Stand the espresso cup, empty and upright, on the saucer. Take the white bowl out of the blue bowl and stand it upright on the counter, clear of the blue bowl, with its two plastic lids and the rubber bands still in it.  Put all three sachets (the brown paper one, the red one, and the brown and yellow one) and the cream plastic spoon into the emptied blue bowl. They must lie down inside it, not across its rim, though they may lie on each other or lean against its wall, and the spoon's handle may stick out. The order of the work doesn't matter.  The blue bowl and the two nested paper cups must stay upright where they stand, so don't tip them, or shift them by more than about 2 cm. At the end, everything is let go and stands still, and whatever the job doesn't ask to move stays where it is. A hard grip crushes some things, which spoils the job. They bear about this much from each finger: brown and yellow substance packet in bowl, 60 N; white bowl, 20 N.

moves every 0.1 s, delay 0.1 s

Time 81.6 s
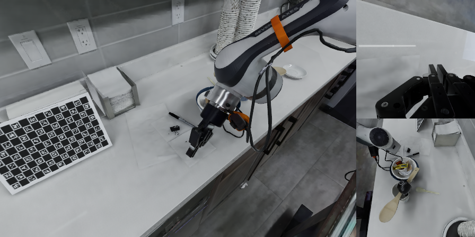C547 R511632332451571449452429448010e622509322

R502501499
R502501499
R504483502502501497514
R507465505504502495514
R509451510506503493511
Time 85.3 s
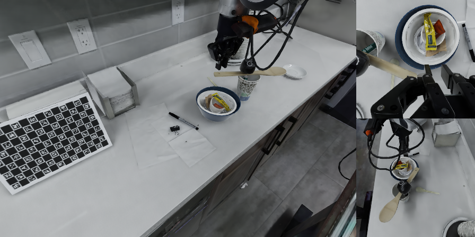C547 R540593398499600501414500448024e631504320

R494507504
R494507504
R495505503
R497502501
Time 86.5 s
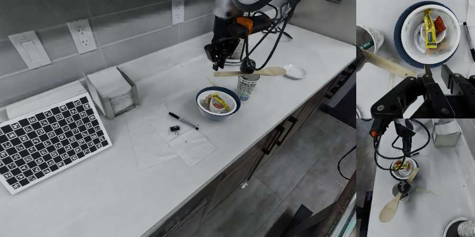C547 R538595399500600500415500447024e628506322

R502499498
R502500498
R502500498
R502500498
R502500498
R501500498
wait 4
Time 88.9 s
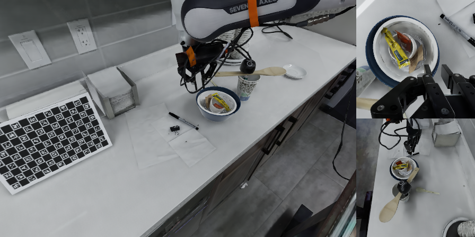C547 R522612392521598497402521496024e607524329

R486521509504507496500
R491519508504505497500
R495517507503504497500
R496515506503503498500
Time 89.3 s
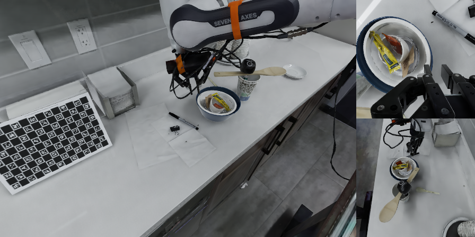C547 R519617393524597496403524503024e602532331

R496514505503502498500
R497514505503502499500
R497514505504502499500
R497515505504502499500
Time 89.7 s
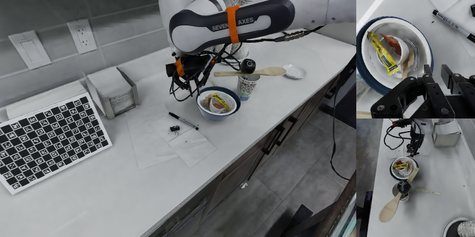C547 R519620393525597496403525503024e601533331

R498513505504502499500
R498511505503502499500
R498509505503502499500
R497508504503502499500
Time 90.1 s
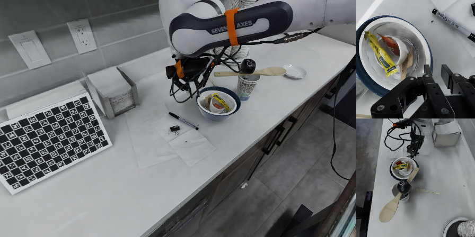C547 R519621393525597496403526503024e601533331

R497507504503502499500
R497507504503502499500
R497507504503501499500
R497505503
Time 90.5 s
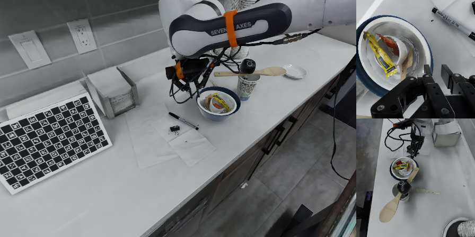C547 R519622393526597497404526505024e601534331

R497502502
R498499502
R498498502
R499498502
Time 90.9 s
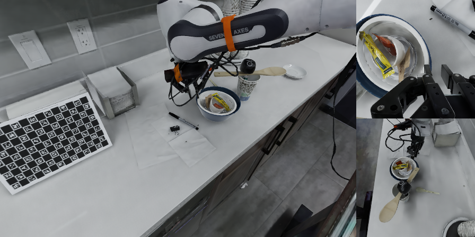C547 R519624394526596498404527506024e600535331

hold
hold
hold
hold
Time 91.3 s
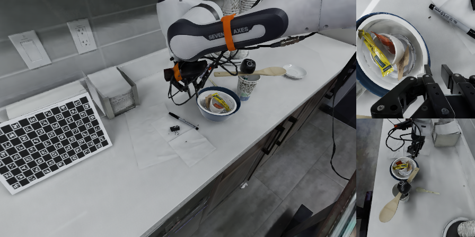C547 R518623394526597499404526506024e600535331

hold
hold
hold
hold
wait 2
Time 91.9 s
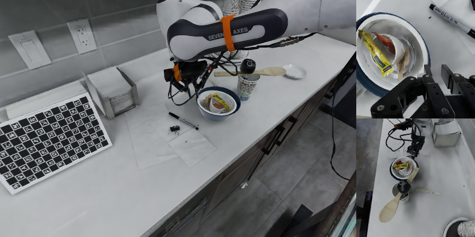C547 R519623394526596499404526506024e600535331

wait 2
R501503499
R502507499
R502511499
R503514498
R503515498
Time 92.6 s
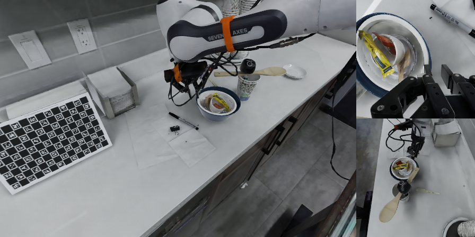C547 R519625394527596498404527506024e599535331

R503515499
R504514499
R504513499
R505514499
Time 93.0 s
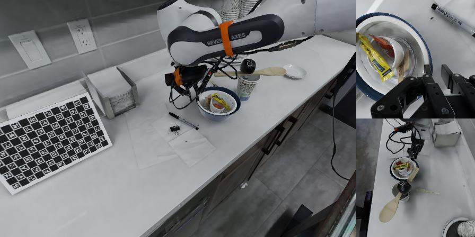C547 R520628394528596498404528506024e599536331

R505514499
R506514498
R507515498
R508515498
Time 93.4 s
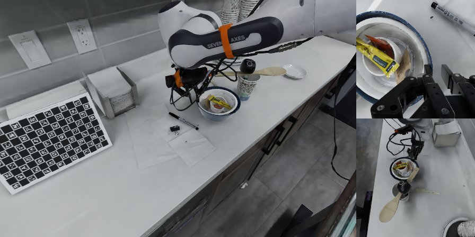C547 R520630394527596498404527506024e599536331

R510516497
R511517497
R509514497
R508511497
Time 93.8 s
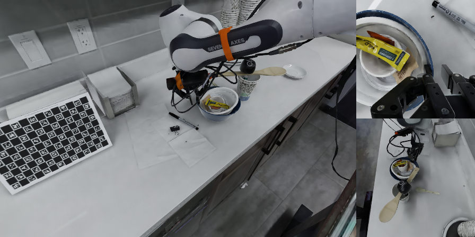C547 R521632394527596498404527505024e599536331

R506507497
R505505497
R504503498
R504502498
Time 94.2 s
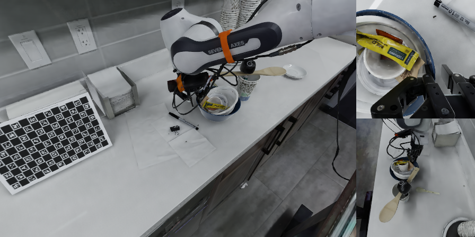C547 R522634394528596498404528505024e599536331

R504502497
R505502497
R505502497
R504502497
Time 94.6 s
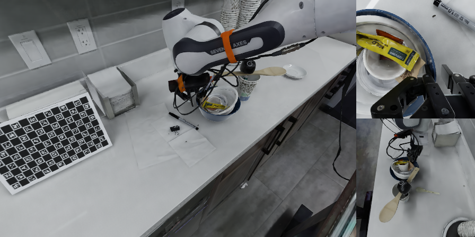C547 R522634394526597499404526505024e600534331

R503501498
hold
hold
hold
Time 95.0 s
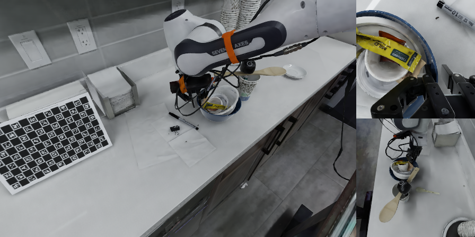C547 R523635393526596498404526505024e601533331

hold
R496487500
R493475500
R493462500500500501500
R494452500500500502500
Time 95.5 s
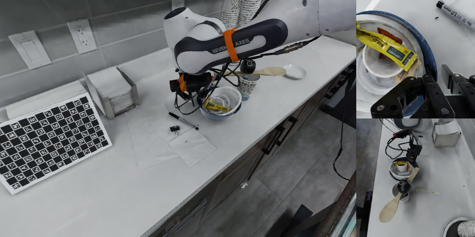C547 R522632393526597499404526505024e602532330

R504445500500499508500
R513441499500497513500
R529453496499496516500
R542466493498495518500
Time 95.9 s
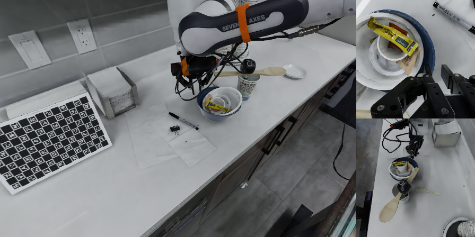C547 R522617395518598502402518505024e607524328

R544480489497496516500
R548492487497496516500
R549498486497496516500
R548500487498496516500
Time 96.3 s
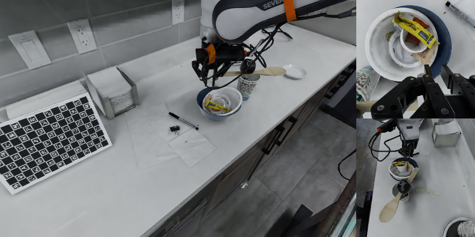C547 R534610395504600503400504502024e622510323

R549499489498496517500
R549497490498497517500
R545496492499497517500
R533494494499498513500
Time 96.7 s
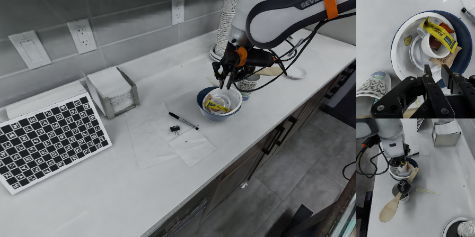C547 R548612393489599501401489499024e635501317

R527493496500498512500
R520493498500498511500
R517493500500498510500
R515494503500498509500
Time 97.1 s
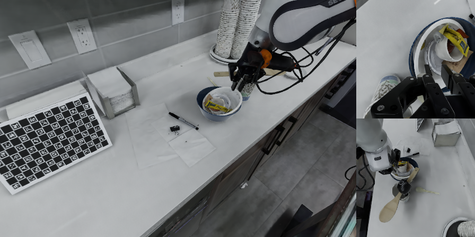C547 R557612391480598501402480497024e644497311

R512493504500499508500
R509492505500499508500
R507492506500499507500
R505492506501499507500
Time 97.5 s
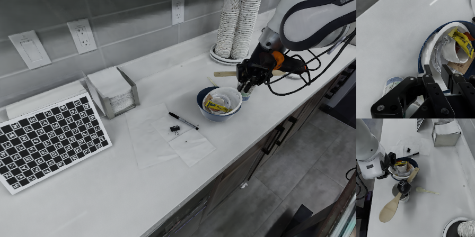C547 R562612390475597501403475495024e648496309

R505492507501500506500
R504492507500500506500
R501492507500500505500
R498491508500500505500
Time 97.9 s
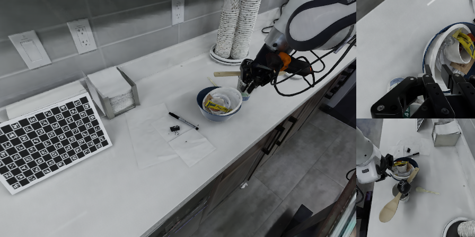C547 R565613389472596501404472495024e650496307

R496491509500500504500
R495492509500500504500
R494492509500500504500
R494492509500500504500
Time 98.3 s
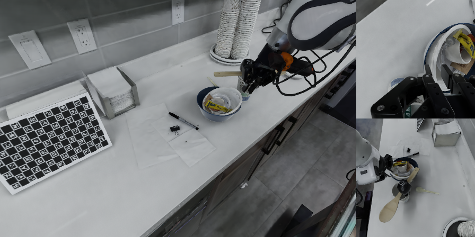C547 R566612389471596501404471495024e651495307

R495493509
R495494507
R495496505
R496498503
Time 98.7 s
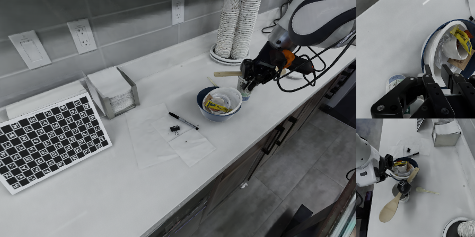C547 R565611391468595501405468495024e651495307

R497501501
R498502500
R499503499
R499503499
R499503499
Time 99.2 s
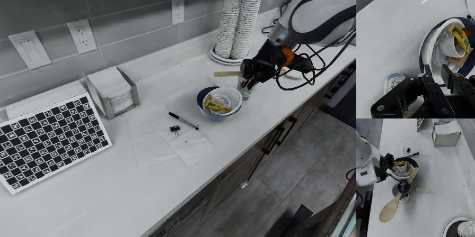C547 R565610391468595501405468495024e651495307

R499502499
hold
hold
hold
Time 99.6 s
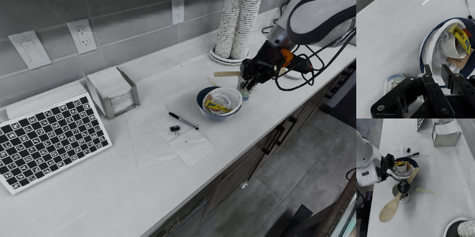C547 R565611391468595501405468494024e650496308

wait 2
R500509499500500502500
R499518499499501503500
R499519500500501503500
R499522501
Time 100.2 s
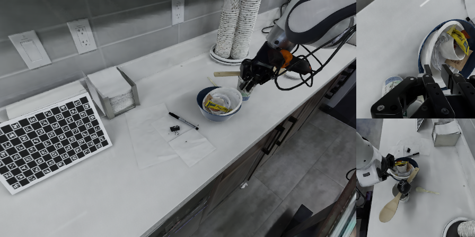C547 R564612391466594499406466495024e649496308

R498521501
R499515501
R499514501
R499512501
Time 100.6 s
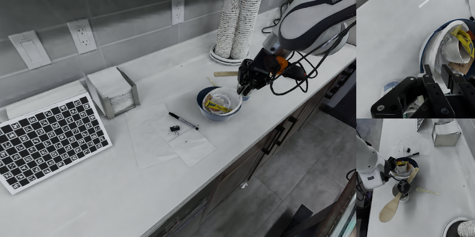C547 R563617391466594498406466496024e647497311

R499512501
R498512501
R498512501
R498512501
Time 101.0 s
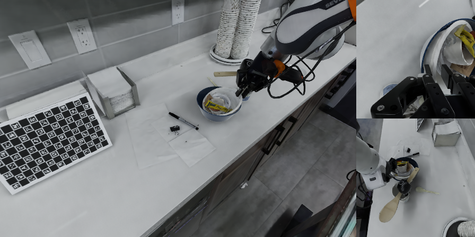C547 R562620391466594498406466496024e645497312

R498510501
R499507501
R499505501
R499502502
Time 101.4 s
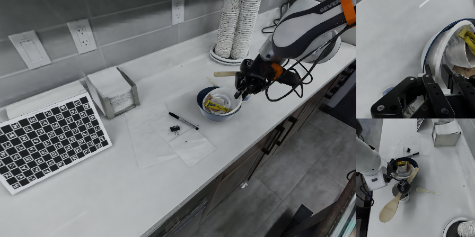C547 R561623391466594498406466496024e643498313

R500501502
R500501502
R500501502
hold
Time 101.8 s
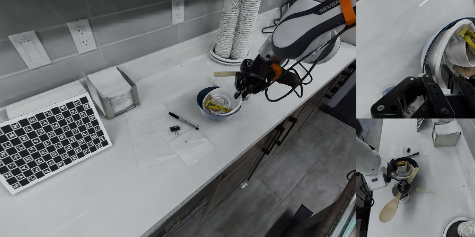C547 R561623391466594499406466496024e643498313

R501502499
R502502498
R502501499
R502500499
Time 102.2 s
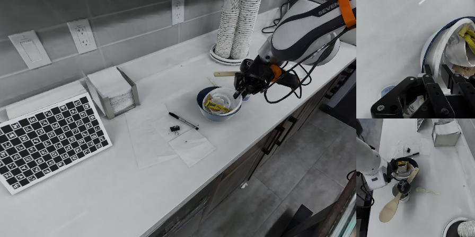C547 R561623391465594501406465495024e643498313

R502499500
hold
hold
hold
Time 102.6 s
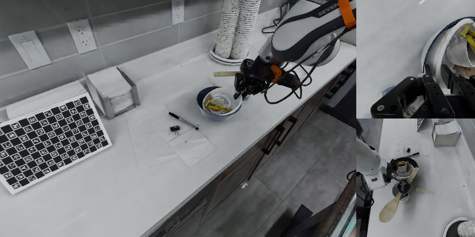C547 R561623391466594501406466495024e643498313

hold
hold
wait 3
R501499499500500500485
R501499499499500500485
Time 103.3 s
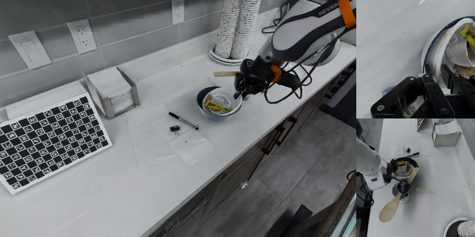C547 R561623391465594501406465495022e643498313

R501500499499500500488
hold
hold
hold
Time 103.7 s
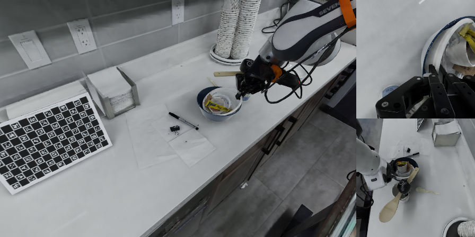C547 R561623391465594501406465496009e643498313

hold
hold
hold
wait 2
R499499500500499505500
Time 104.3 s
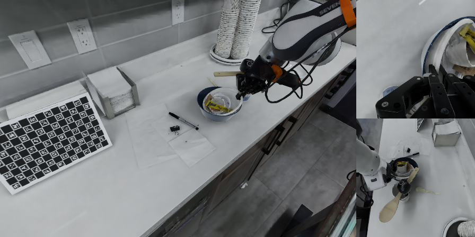C547 R562623391465594500406465496009e643498313

R498498501499500510500
R499497502499500514500
R500496503499500515500
R500494504500500515500
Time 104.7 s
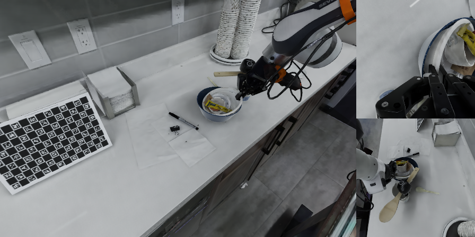C547 R561623391456590498410456496009e644498313

R499492503500500516500
R498491502500500516500
R498490501500500516500
R499490501500501516500
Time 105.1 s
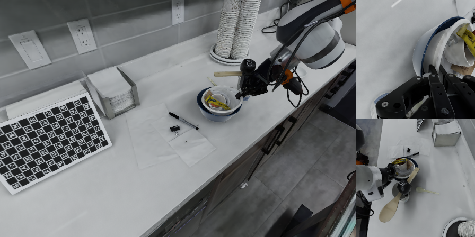C547 R561622391442581497419441497009e645498314

R500490501499501516500
R501492502499501511500
R502494503500500506500
R502495503
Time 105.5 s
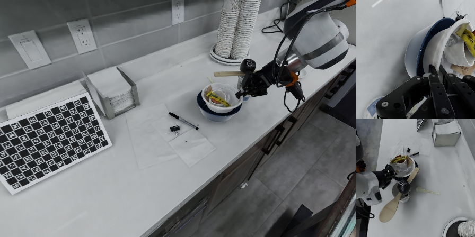C547 R560621391430572497428430497009e646498315

R501496502
R501496502
R501497502
R501497502
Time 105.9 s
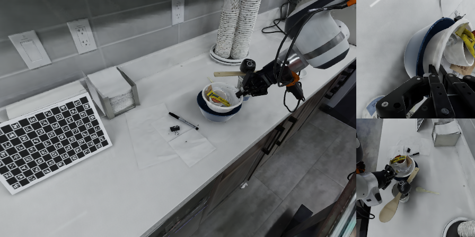C547 R560620391430571496429429497009e646498315

R501498501
hold
hold
R499501498
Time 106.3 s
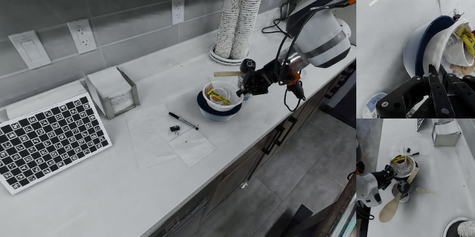C547 R561619392429571497430429497009e646498314

R499501498
hold
hold
hold
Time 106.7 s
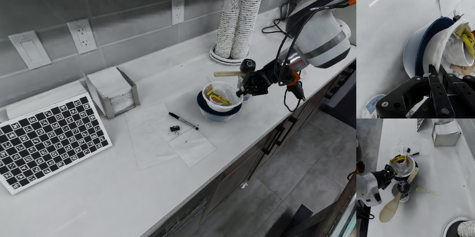C547 R560620391429571497430429497009e646498314

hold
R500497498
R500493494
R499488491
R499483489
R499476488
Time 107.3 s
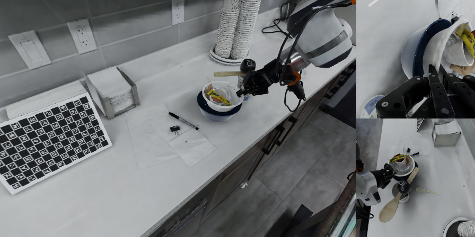C547 R560618390429570497430429496009e647497313

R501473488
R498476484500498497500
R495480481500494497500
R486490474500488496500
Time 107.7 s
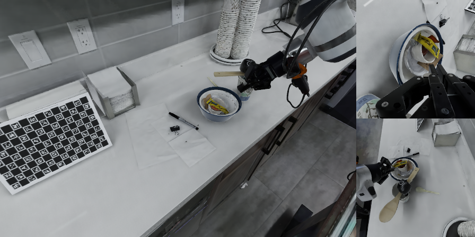C547 R558609387427568497432427496009e652495308

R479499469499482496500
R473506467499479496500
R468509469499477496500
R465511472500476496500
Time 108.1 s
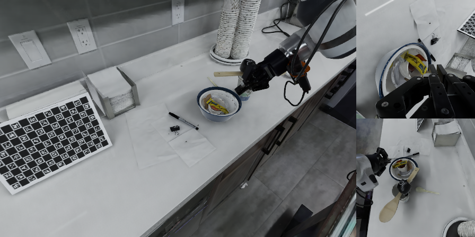C547 R552605377429568485433427485009e653495305

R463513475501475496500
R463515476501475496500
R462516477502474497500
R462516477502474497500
